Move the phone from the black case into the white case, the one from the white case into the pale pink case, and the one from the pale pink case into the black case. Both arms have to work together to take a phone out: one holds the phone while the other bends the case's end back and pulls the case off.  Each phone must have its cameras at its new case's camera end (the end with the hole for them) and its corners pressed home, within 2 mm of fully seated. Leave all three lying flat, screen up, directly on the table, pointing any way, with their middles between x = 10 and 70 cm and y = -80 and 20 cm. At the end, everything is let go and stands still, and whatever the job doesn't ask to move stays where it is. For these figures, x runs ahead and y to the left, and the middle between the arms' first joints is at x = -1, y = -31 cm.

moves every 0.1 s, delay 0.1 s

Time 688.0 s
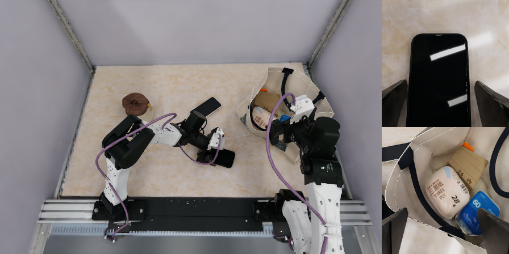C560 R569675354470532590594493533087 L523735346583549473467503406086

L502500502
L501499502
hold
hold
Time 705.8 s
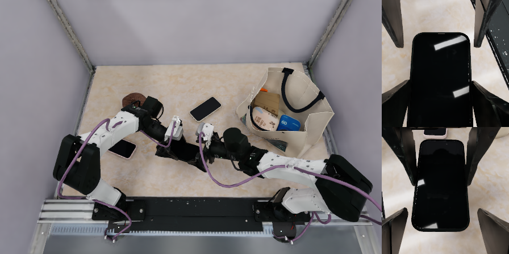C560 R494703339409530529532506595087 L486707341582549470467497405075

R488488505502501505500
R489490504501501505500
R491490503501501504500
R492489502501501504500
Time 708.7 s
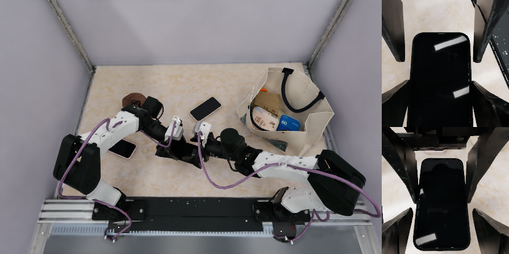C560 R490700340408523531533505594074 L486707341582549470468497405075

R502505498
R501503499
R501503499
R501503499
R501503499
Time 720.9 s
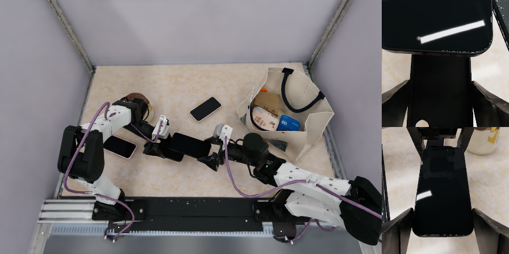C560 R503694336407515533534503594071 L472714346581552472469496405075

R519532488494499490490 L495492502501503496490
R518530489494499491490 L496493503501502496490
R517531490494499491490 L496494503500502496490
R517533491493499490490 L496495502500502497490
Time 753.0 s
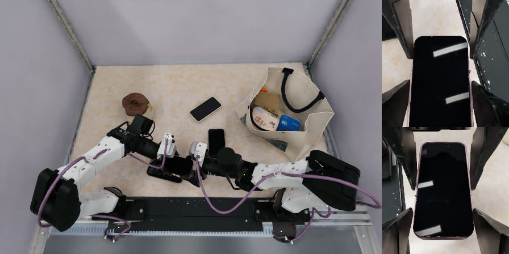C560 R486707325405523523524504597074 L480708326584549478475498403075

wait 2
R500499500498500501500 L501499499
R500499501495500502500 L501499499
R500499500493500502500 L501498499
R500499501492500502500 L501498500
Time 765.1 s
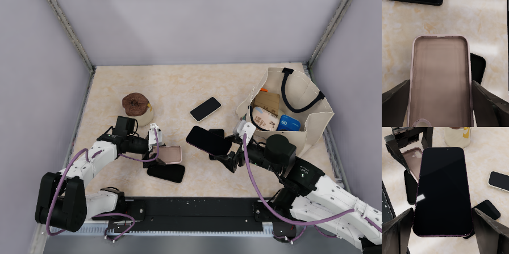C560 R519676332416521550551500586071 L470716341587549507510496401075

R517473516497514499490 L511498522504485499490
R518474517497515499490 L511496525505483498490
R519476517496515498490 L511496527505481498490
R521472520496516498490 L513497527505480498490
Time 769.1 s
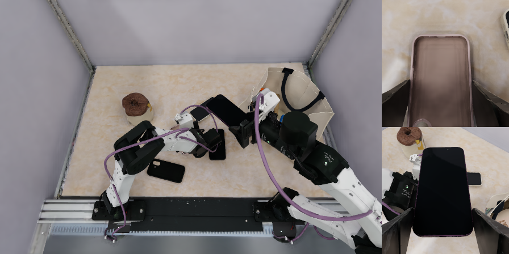C560 R531655343436524573576501565071 L482735372457549576588503548075

L495504501503499502490
L495504501502499502490
L495504501502499502490
L495504501502499502490
L495503500
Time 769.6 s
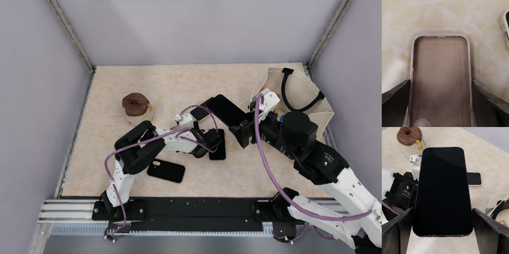C560 R531655343436524573576501565071 L482735372456548576587503548075

L495503500
L495503500
L495503500
L495503500
L495503500
L497503500502499502514
L498503500502499502512
L498497501501499502511
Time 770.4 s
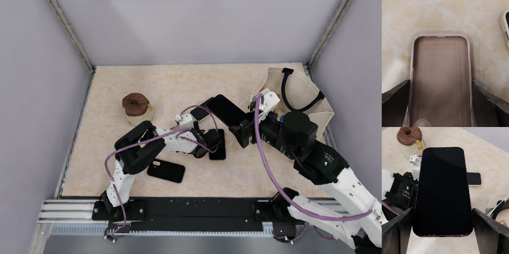C560 R531655343436524573576501565071 L482735372456547577587502549080

L499490499
L500481499
L500471499
L500457499499501501500
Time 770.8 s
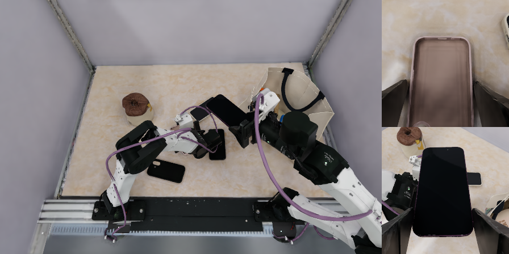C560 R531655343436524573576501565071 L481735372454546576587503550086

L501444500501502499500
L502445501502502497500
L496442498502506497500
L490444494501511498500
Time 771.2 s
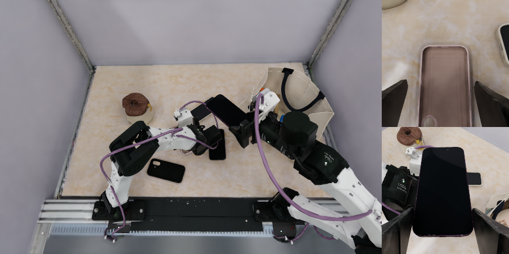C560 R531655343436524573576501565071 L481726372455546576587504549086

L483445490500514500500
L484442494501517500500
L489441501501519499500
L492446504501520500500
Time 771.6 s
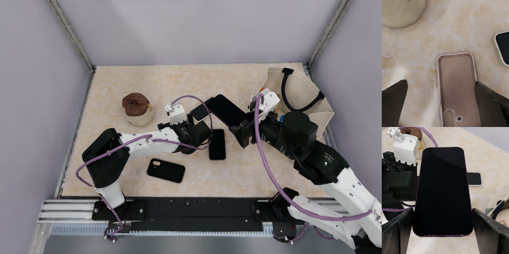C560 R531655343436524573576501565071 L475712369464547581592503539086

L500450514500520500500
L508453523501520501500
L514455530501520501500
L515462524502516499500
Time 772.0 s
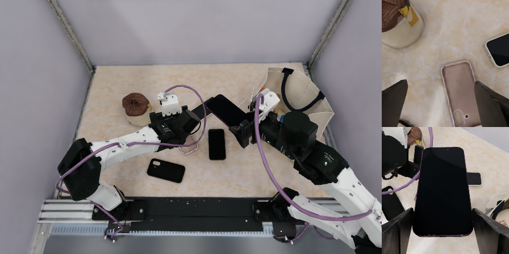C560 R531655343436524573576501565071 L472701372475548584597505525086

L519457527503516497500
L521456530504515497500
L522451535504516496500
R493510497500498499490 L523452537504515496500
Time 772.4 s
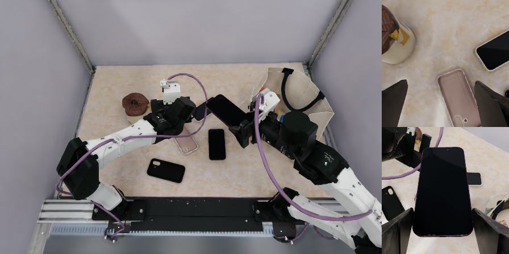C560 R531655343436524573576501565071 L475694380485550586599506514086

R487519493499495498490 L522457534503516497500
R479531490498491498490 L518467523503513498500
R475544488497490496490 L513475513503510498500
R476548488496490495490 L510481505503507499500
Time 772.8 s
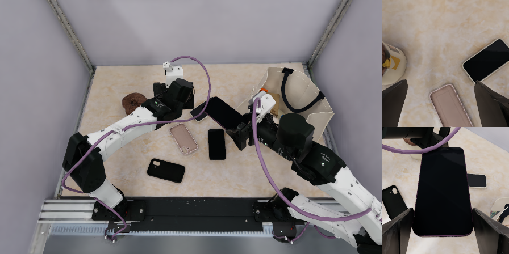C560 R528658342433524570572501569071 L478687389494550586600504505086

R474546486497489496490 L508481503504505498500
R474543486498489497490 L507480504504504497500
R472543486498488498490 L507479504505503497500
R471545486498488497490 L506480503505503497500
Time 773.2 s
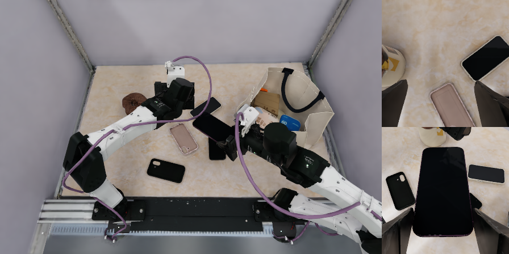C560 R521670338427529562565501576071 L479686389497551586600505501086

R471546486497488497490 L504484502504502497500
R471546485498487497490 L502488501503501498500
R471546484498487497490 L501490500503500498500
R472545483498486497490 L501491500502500498500
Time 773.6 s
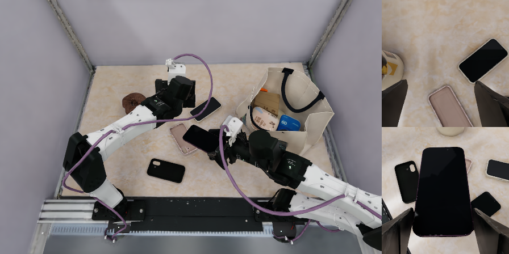C560 R513682334422533553556501583071 L481684390499549587600504499086

R472544482498486497490 L500493500
R472543482498486498490 L499496500
R472544481499486498490
R473543481499486498490 L500502499
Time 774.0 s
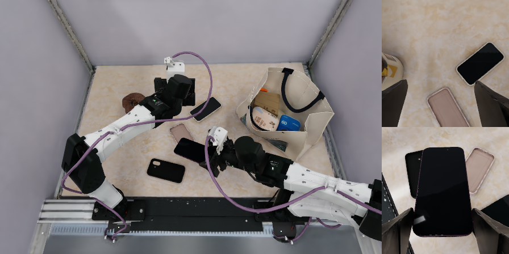C560 R505694331417538542546503589071 L481682390500547588600503499086

R475541481499486498490 L500502499
R478536482499487499490 L500502499
R481531483500489500490 L500502499
R485527484500490500490 L500502500
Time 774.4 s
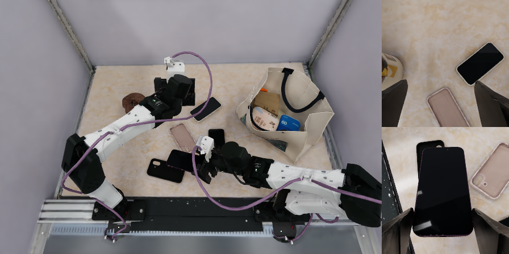C560 R497706327415541532536504593071 L481682390500547588600503499086

R490522486500492500490 L500502500
R495520488500493500490 L499502500
R499520489500495499490 L500502499
R501521489500495499490 L500502499
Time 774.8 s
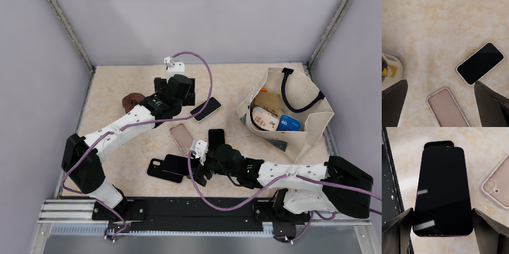C560 R492710326412540527531505595071 L481681390500547588600503499086

R502523488500495498490 L500502499
R503523488500495497490 L499502500
R503522488500496497490 L499502500
R503521488500496497490 L499502500
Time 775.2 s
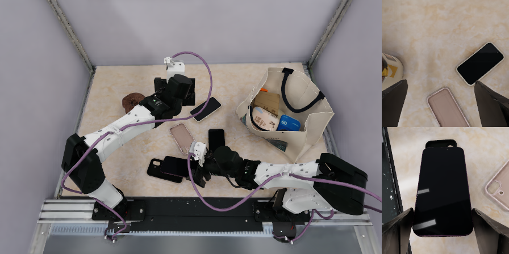C560 R491713325412540526530504595071 L481681390500547588600503499086

R504519489499496497490
R506517490499497497490
R507515490499497497490
R507514490499497497490
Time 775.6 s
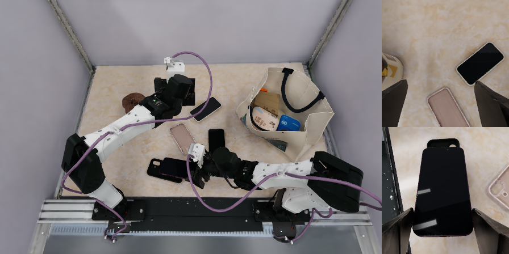C560 R490714325411539525529504596071 L481682390500547588600503499086

R508515490499497497490
R508516490499497496490
R507514491499498496490
R503508494
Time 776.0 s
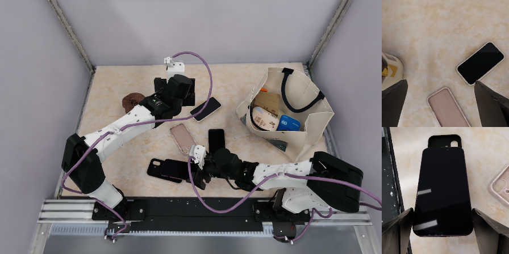C560 R492716324412540523528505596071 L481682390500548588600503499086

R501504497
R502503499
R502503500
R502503500
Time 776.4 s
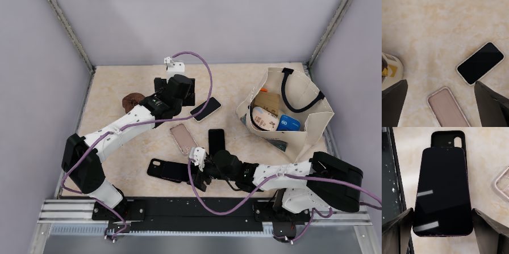C560 R492717323412541522526504596071 L481682390500548588600503499086

R501502500
R501502500
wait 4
R493502504
R485503508
R476503512
R466492517501501503490
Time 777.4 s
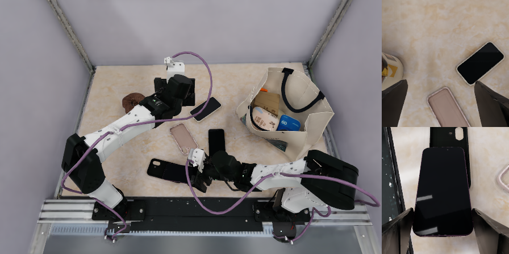C560 R492722322414546521526505596071 L481682390500548588600503499086

R461482520503501506490
R464483519503501506490
R471483515503501506490
R479484511503501506490
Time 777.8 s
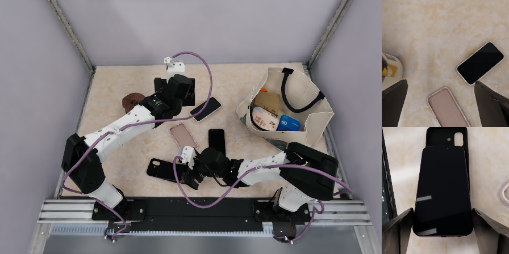C560 R484724326415548520526506596071 L481682390500548588600503499086

R486485508503501506490
R488487507503501506490
R488488507503501506490
R489491507503501506490
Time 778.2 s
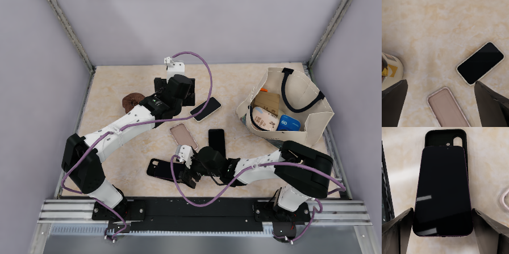C560 R483724327414548520526506596071 L481682390500548588600503499086

R490494506502501505490
R491496506502501505490
R492498505502501504490
R493498505502501504490
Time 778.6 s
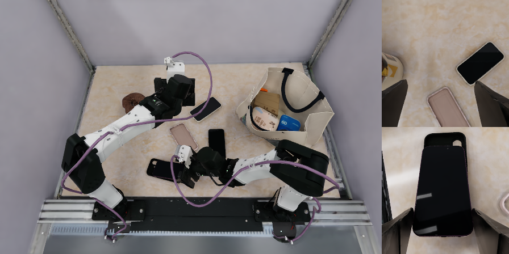C560 R481725327414546521526505596071 L481682390500548588600503499086

R495500504501501503490
R495501503501500503490
R496500503501500503490
R497498503501501503490
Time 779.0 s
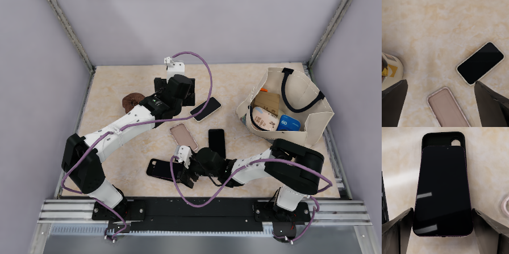C560 R480726328413545521526505596071 L481682390500548588600503499086

R498498503
R499497502
R499497502
R499497502
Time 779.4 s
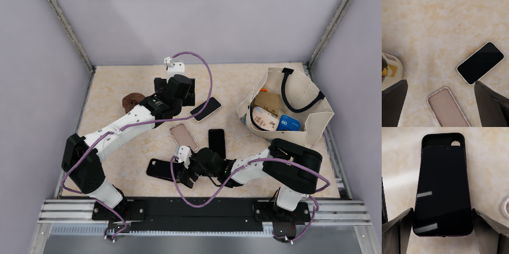C560 R480727328413544522526505596071 L481682390500548588600503499086

R498497502
R498497502
R498497502
R499497502
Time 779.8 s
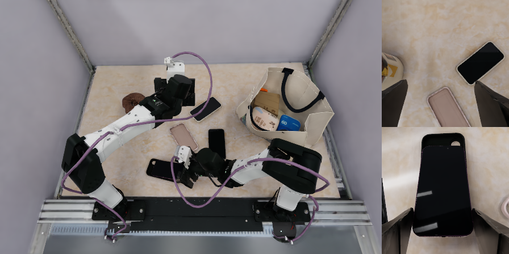C560 R480727328413544522526505596071 L481682390500548588600503499086

R499497501
R499498501
hold
hold
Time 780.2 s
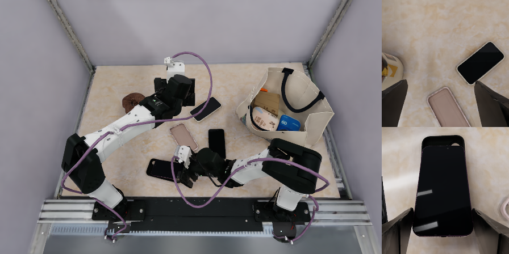C560 R480726328412543522526505596071 L481682390500548588600503499086

hold
R500499501
R499499501
R498499502
R495499502
R492499503
R489498504
R486496504
R485496504
R485496504
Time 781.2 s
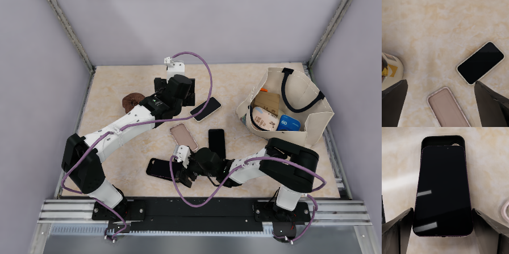C560 R478727329413543522527505596071 L481682390500548588600503499086

R485496503
R485496503
R485497503
R485498502500499501490
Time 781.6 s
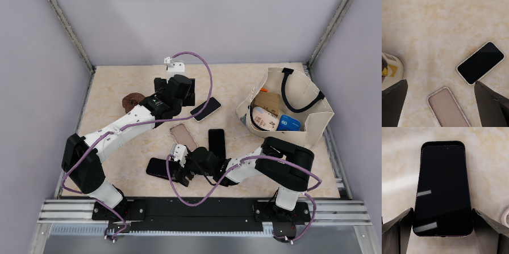C560 R476727330413543523527505596071 L481682390500548588600503499086

R486500502501499502490
R487501501501499503490
R488501501501499504490
R490502501501499505490
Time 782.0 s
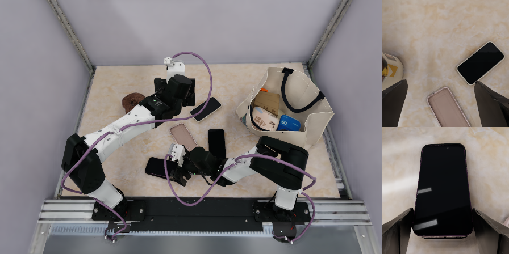C560 R473728331412541523527504596071 L481682390500548588600503499086

R490502500501499505490
R491502500501499504490
R491500500500499503490
R492499499
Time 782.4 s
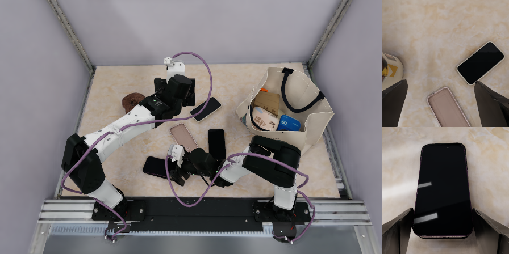C560 R471729331411538524527504596071 L481682390500548588600503499086

R493499499
R493499499
R493498499
R494498499
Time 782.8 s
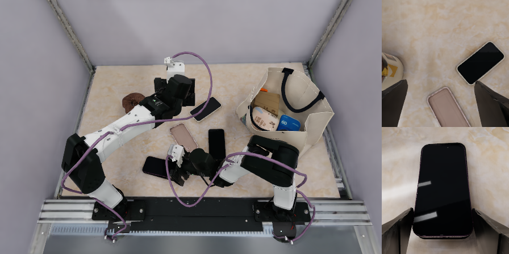C560 R471729331410537524527505596071 L481682390500548588600503499086

R494498499
R494498499
R494498499
R495499498
R498499498
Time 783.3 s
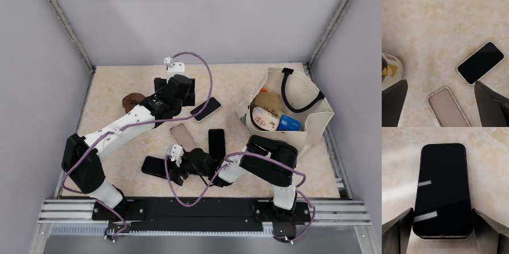C560 R470729332410536524527505596071 L481682390500548588600503499086

hold
hold
hold
hold
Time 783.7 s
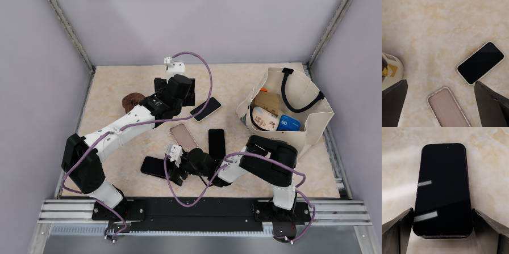C560 R469729331410537523527505596071 L481682390500548588600503499086

hold
hold
hold
R500499500501500500516
R500499500501500500516
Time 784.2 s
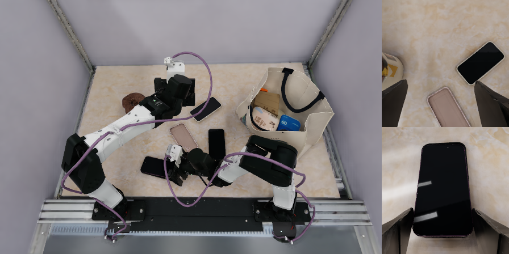C560 R469729331410537523527505596072 L481682390500548588600503499086

R500499500501500500514
hold
R502501499
R502502499
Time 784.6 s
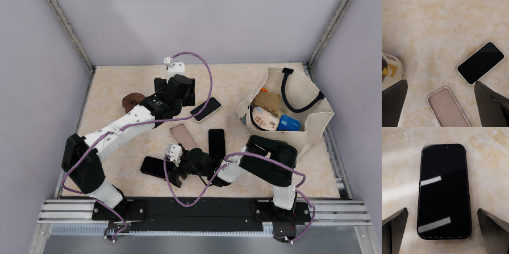C560 R469729331410536523527505596086 L481682390500548588600503499086

R502502499
R501492500500500499500
R501482500499500498500
R497483501498499491500
R493487502497499485500
R491499503495499477500
R497516500493499469500
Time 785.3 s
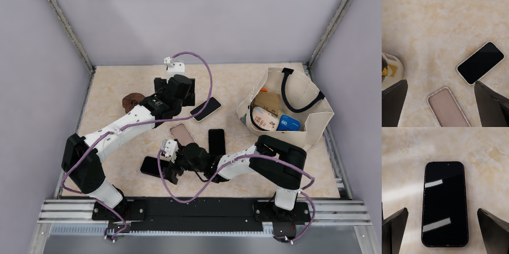C560 R464720332410537522526504597086 L481682390500548588600503499086

R503526500492499464460
R507533500491500462460
R510541499491500459461
R514546497490500457487
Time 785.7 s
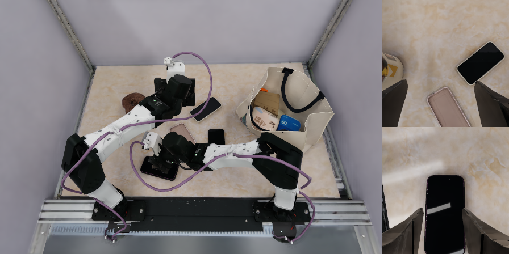C560 R457715335418554519525503597046 L481682390500548588600503499086

R515543496491500457491
R516537496491499459500
R518534497492499460500
R520532496492499460500
